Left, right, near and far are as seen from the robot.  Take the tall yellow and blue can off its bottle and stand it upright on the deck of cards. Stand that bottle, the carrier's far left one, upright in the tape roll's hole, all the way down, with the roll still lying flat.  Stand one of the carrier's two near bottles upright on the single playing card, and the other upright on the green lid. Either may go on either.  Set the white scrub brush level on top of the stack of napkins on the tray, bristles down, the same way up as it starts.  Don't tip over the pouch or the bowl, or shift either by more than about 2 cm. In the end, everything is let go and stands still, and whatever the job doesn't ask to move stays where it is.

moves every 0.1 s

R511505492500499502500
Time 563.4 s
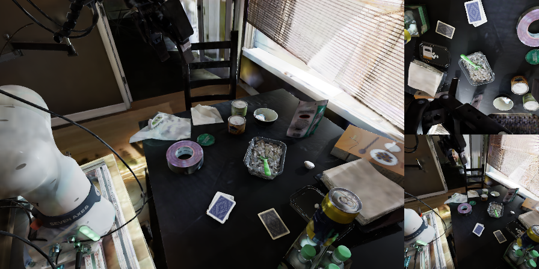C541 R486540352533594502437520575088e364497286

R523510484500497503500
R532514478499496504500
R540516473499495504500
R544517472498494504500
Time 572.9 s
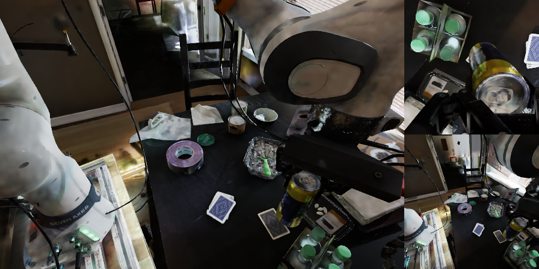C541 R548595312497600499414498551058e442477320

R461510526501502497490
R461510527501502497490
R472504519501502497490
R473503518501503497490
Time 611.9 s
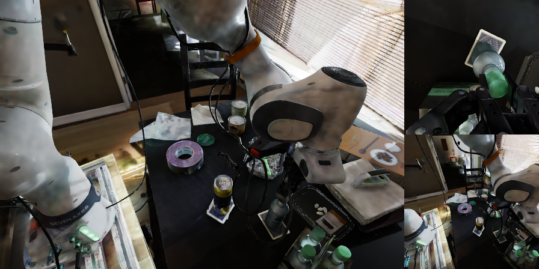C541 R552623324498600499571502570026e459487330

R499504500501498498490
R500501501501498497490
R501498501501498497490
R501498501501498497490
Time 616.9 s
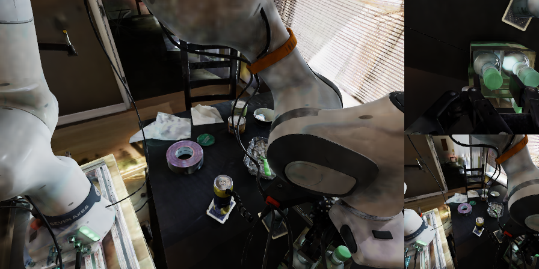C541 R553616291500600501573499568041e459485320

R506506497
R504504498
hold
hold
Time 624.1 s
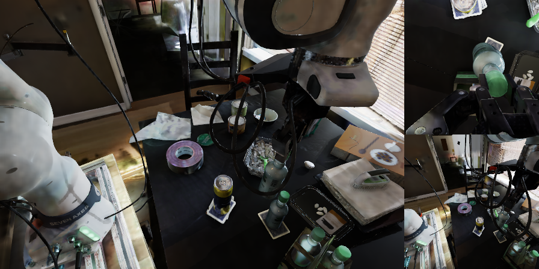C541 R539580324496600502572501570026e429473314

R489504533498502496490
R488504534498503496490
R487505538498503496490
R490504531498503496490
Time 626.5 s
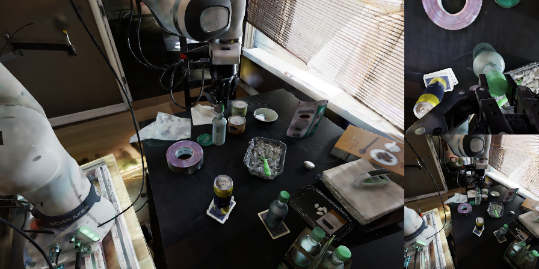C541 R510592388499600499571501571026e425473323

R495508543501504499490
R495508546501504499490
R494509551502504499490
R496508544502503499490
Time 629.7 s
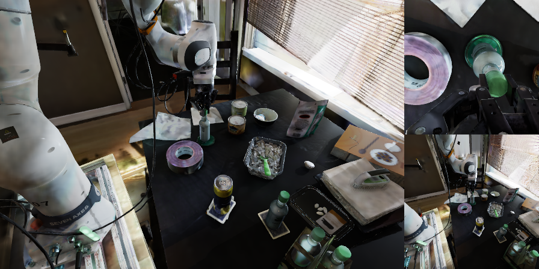C541 R497623425500600500573500569026e442485350

hold
hold
hold
hold
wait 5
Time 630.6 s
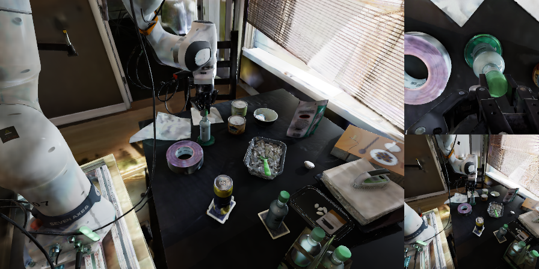C541 R498623425500600500573500568026e442485350

R499499499500500500520
R499498499500500500520
R499482499500500500520
R499465499500500500512
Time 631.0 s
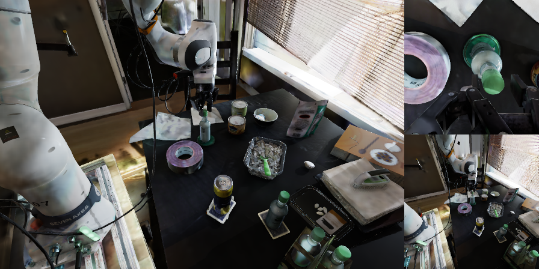C541 R498621426501600501573499568045e442485349

R505459484
R511458468
R515470455
R516483446
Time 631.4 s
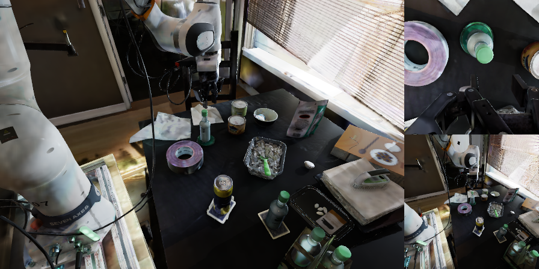C541 R504609420503600501574497567046e438481343

R515493444499498503500
R512499445499498503500
R511501447499498503500
R511501450500498503500
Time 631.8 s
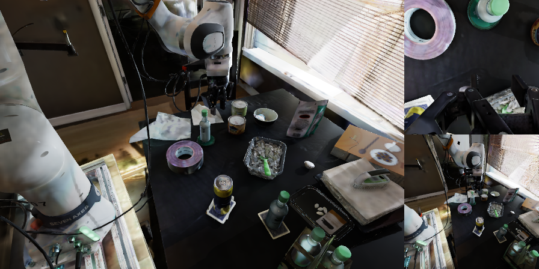C541 R511608405503600500574498567046e437478337

R507501461501498503500
R508501462501498503500
R509501461501498503500
R511501458501498503500
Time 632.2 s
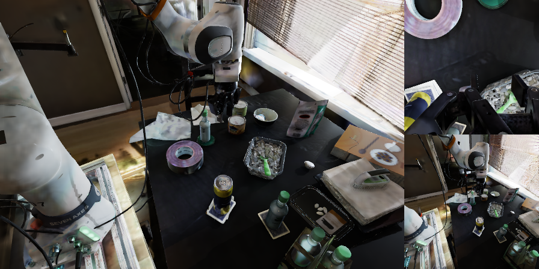C541 R516608396502600499574499567046e437478334

R508501464502498503500
R509501463502498503500
R510501462502498502500
R512501458502498502500
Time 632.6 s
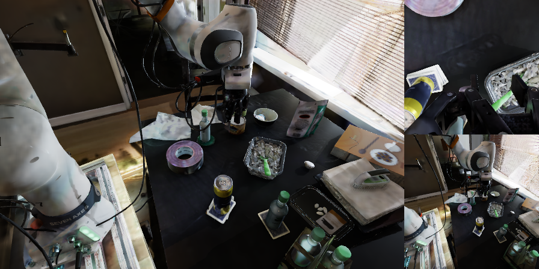C541 R522607383502600498574500567046e437477331

R508502465502498502500
R509502465502498502500
R510502464502498502500
R513502460503498502500
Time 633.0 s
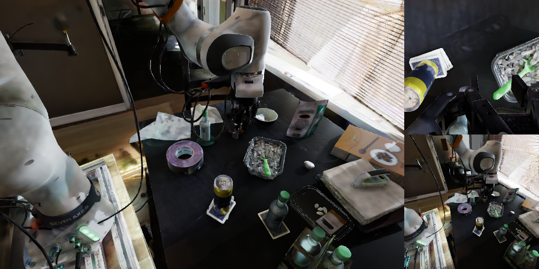C541 R527607372502600498574500567046e438477329

R510502466503498502500
R511502465503498502500
R512502465502498501500
R514501462502498501500
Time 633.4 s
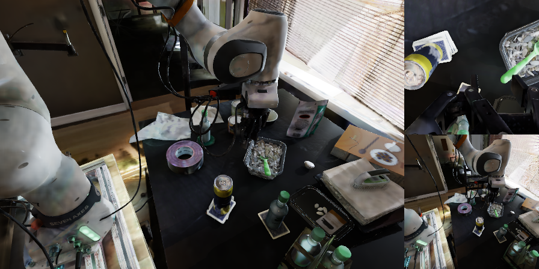C541 R532607362501600498574500567046e439477327

R512501469502499501500
R515501467502498501500
R517501466503498501500
R520502462503498501500
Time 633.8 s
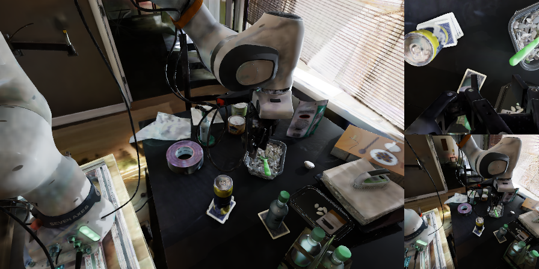C541 R536607351501600498574500567046e440477325

R518503469502498502500
R519504468502498502500
R520506467502498502500
R522507463502498503500
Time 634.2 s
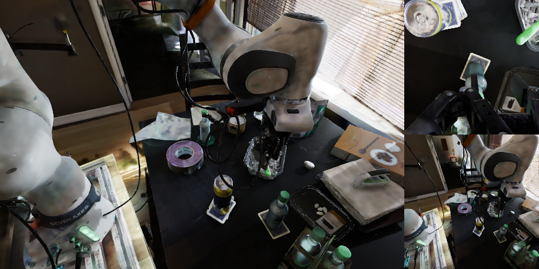C541 R542606339503600499574499567046e442477323

R519507469501498503500
R519507467501498503500
R519506467501498503500
R521506463502498504500
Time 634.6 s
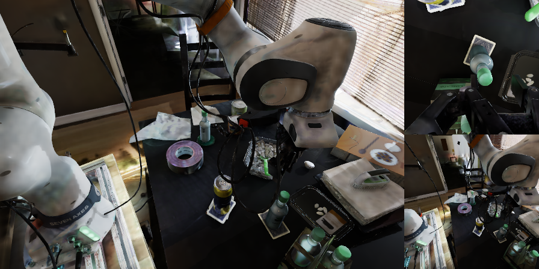C541 R548606328503600499574498567046e445478322

R517506469502498504500
R518507467502498504500
R519508466502498504500
R521508462502498504500
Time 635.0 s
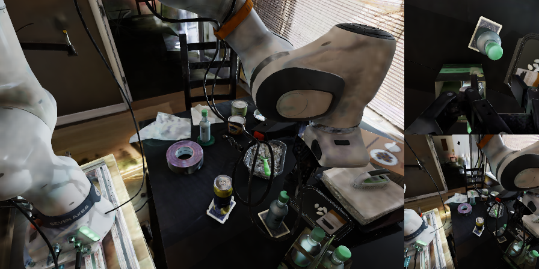C541 R553606319503600499574499567046e449480321

R517508471502498504500
R518512470502498503500
R518514472502498503500
R517516472502498503500
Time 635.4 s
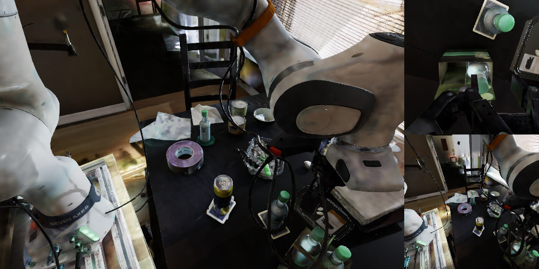C541 R559607308503600498574499567046e454483320

R515515475502498504500
R511519483503498504500
R508521490503498503500
R506522495503498503500
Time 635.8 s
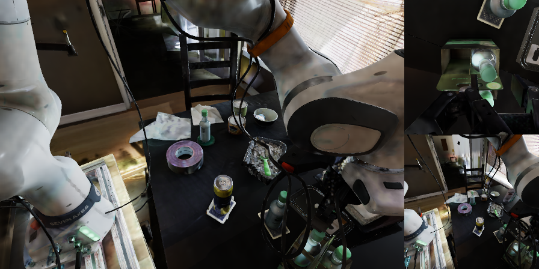C541 R562610302502600498574500567046e459485319

R504521497503498503500
R505519497503498502500
R505518497503498501500
R505517497502498501500
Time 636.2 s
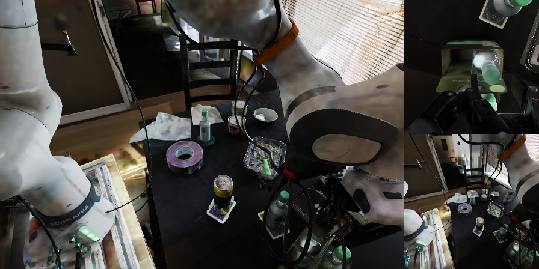C541 R562613300500600498574501567046e461487320

R506517497502498501500
R506516498502498500500
R506514499503498500500
R505512500503498500500
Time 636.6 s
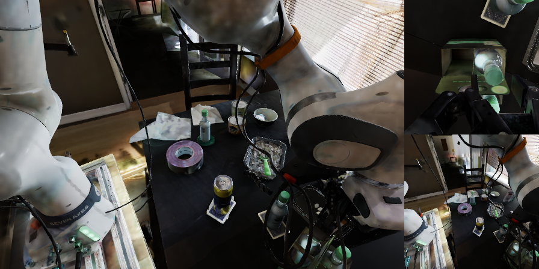C541 R562615300500600498574502567046e462488320

R505510500503498500500
R505509501503498500500
R504509501503498500500
R504509501503498500500
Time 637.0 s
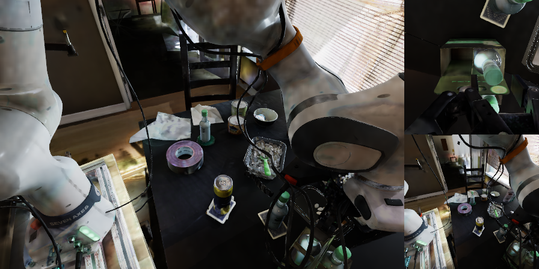C541 R563616300500600499574501567046e463488320

R503508500
R503506500
R502503501
hold
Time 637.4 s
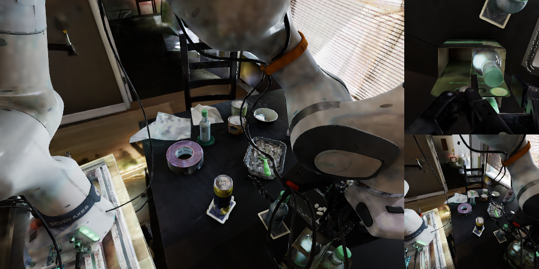C541 R563618300500600501573500568046e465490319

hold
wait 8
R499504499
R498509499
R498512499
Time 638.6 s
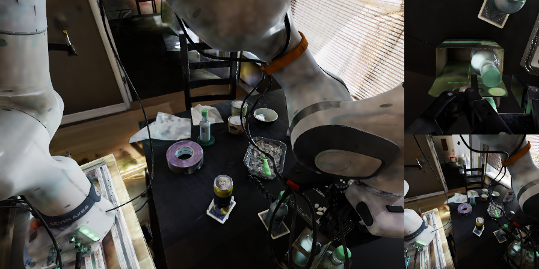C541 R564618300500600501573500568046e465490319

R498515499
R498516499
R499516499
R499516499
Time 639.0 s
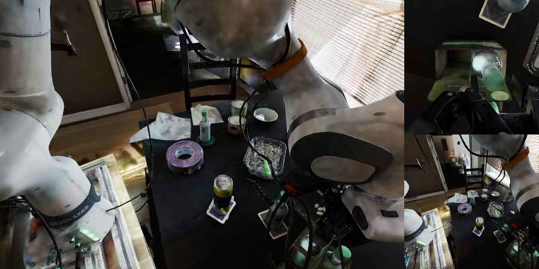C541 R564621300500600500573500568046e466491319

R499515499
R499511500
R499508500
R499506500
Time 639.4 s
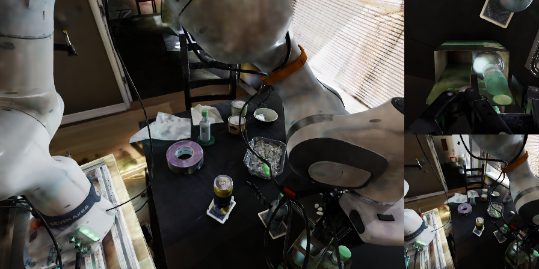C541 R563623299500600500573500568046e467492319

R499505500
R499505500
R499504500
R499503500
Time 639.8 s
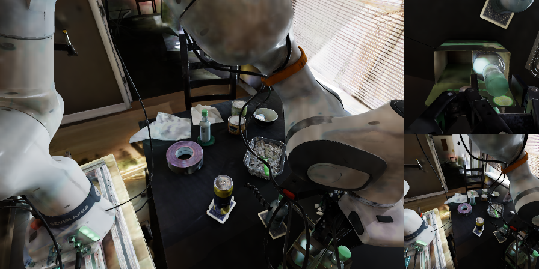C541 R563624299500600501573500568046e468492319

hold
hold
hold
hold
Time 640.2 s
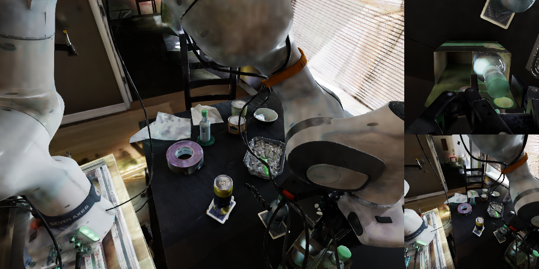C541 R563625299500600501573500568046e468492319

R500499500500500500460
R500499500500500500460
R500499500500500500460
R500499500500500500468
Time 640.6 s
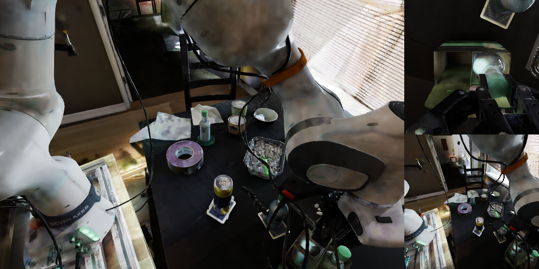C541 R563625299500600501573500568026e468492319

R495493498500500500474
R491487495500500500474
R491471495500500500474
R492456495
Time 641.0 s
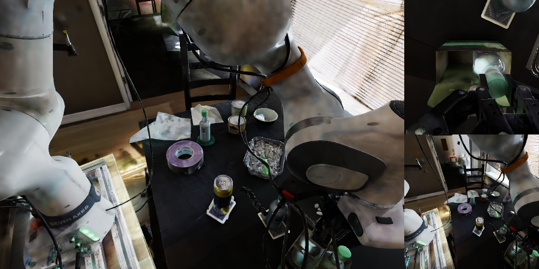C541 R563623299500600501573499568026e466491319

R493442496
R491434497
R490432497
R490433498
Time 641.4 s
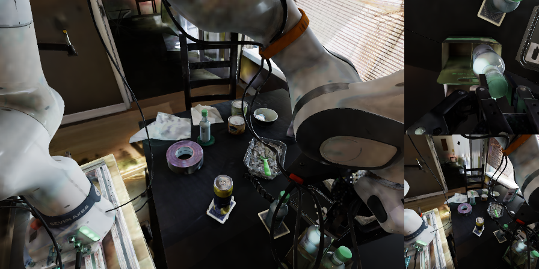C541 R563607298502600503572497569026e459486317

R491435498498501503490
R493436499497502503490
R487440506497503503490
R480443514497503503490
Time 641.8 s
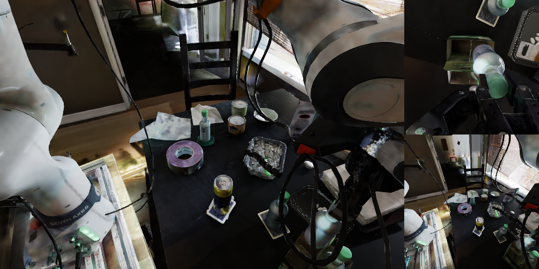C541 R562591300502600503571496570026e451481316

R471456524497503503490
R465467530497503503490
R461478530497503502490
R458486531497503502490
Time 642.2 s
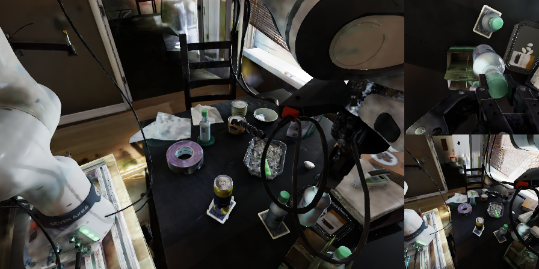C541 R555583309501600503571497570026e442477316

R456490532497503502490
R456491533498503502490
R466491523498503501490
R467491522498503500490
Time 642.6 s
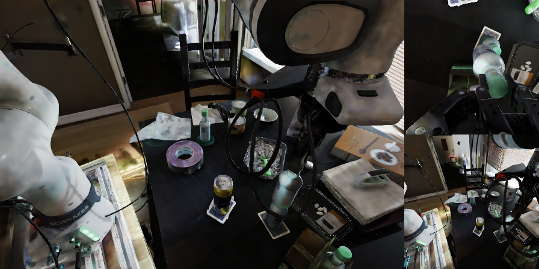C541 R545582319499600503571498570026e433474315

R467492523497503500490
R464493527497503499490
R471493522497502499490
R471493524497502498490
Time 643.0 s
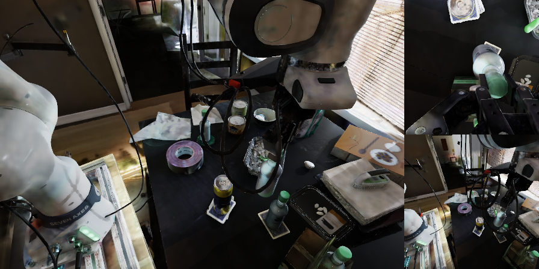C541 R537582327498600503571499570026e427473315

R470493525497503498490
R467493528497503498490
R474493522498503498490
R473494523498503498490
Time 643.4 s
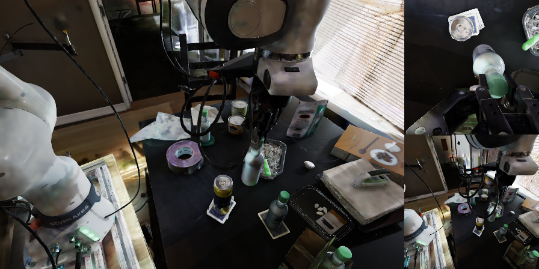C541 R529582336498600502571500570026e420472314

R472495523498503498490
R469496528498503498490
R475495522498503497490
R474496524498503497490
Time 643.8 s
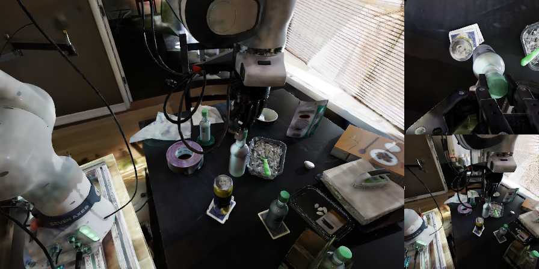C541 R520583345498600502571500571026e415472313

R473497525498503497490
R470498529498504498490
R476497522499504498490
R476499524499503498490
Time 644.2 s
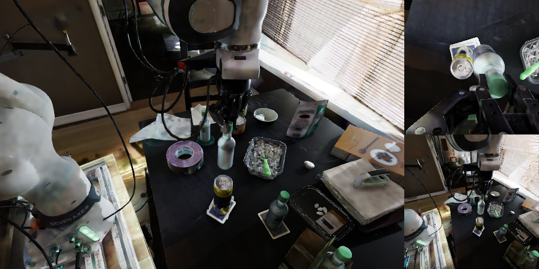C541 R513584353498600501571501571026e411472313

R475500526500503498490
R471502531500504498490
R476500526500504498490
R475501527500504498490
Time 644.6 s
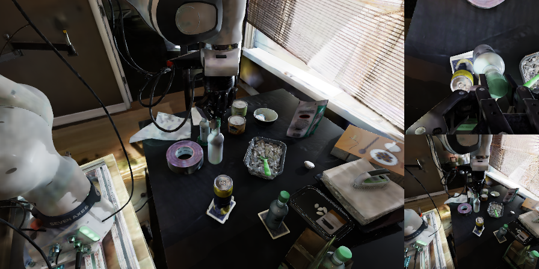C541 R505587361498600499571502571026e408472312

R474502529501504498490
R471504533501504498490
R477502526501504498490
R476503527501503498490
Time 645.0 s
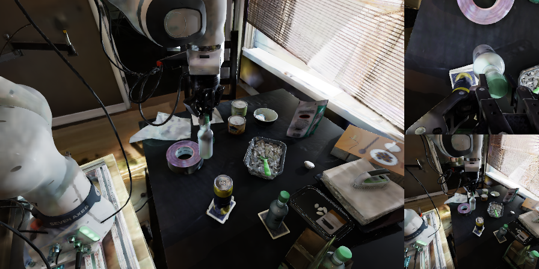C541 R497590369499600499571501571026e406473313

R475505528501504499490
R471507533501504499490
R477504526501504499490
R477506528501503499490
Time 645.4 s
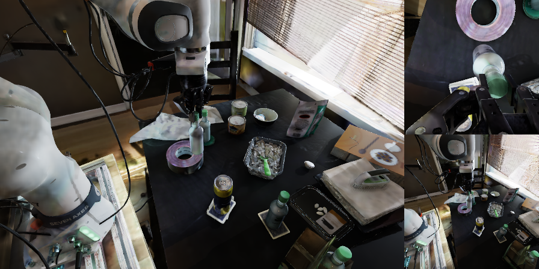C541 R490593376499600500571501570026e405473313

R477509529501503499490
R475511532501504499490
R474516534501504499490
R475519533500504499490
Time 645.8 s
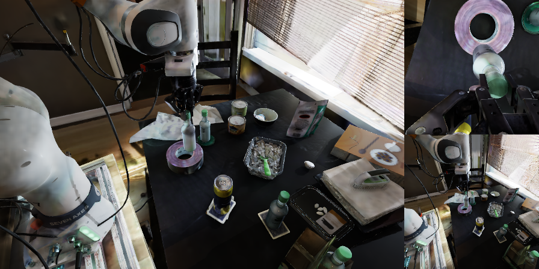C541 R482597385500600500571500570026e406473315

R479518529500503500490
R485514524500503500490
R491514518501503500490
R495513514501504500490
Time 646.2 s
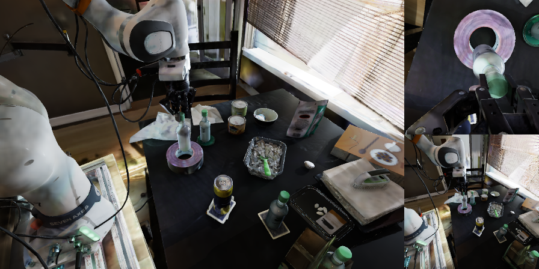C541 R477603390500600500571500571026e409472318

R496512510501504500490
R497511509501504500490
R497509509501503500490
R497507509501503500490
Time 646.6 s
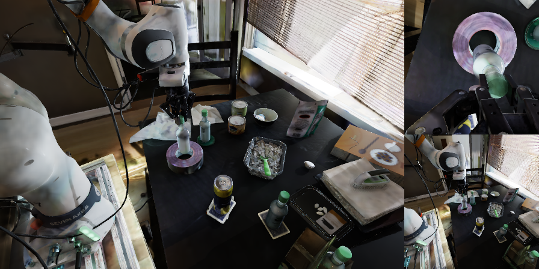C541 R476607391500600500571500570026e412472321

R497506509501503500490
R497506509500503500490
R497505509500503500490
R498502508500503500490
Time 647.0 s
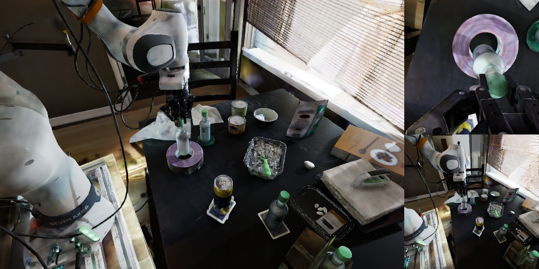C541 R476610391499600500571501570026e414472322

R499500507501503499490
R500498507501503499490
R500497507501503499490
R499496506500503499490
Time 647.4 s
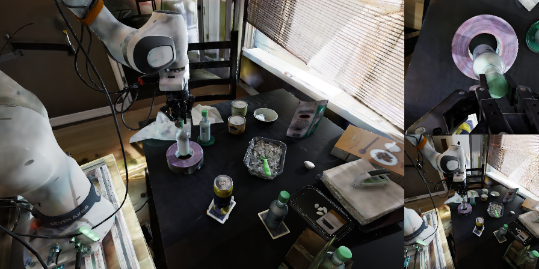C541 R476610392500600500571500570026e414472323

R499496506500503500490
R500497505
R501497504
R502497503
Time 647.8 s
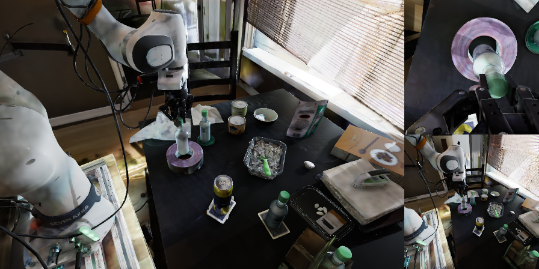C541 R475610393500600501573500569026e414472323

R503497501
R502498500
R501499499
hold
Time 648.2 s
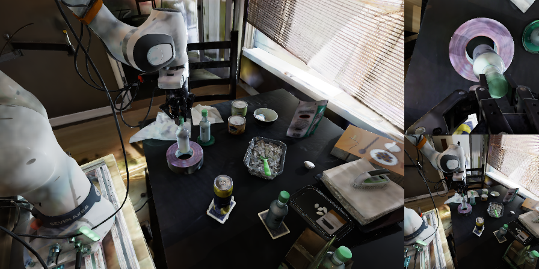C541 R476609394500600501573499568026e414472322

R500500498
R499501498
R499501498
hold
hold
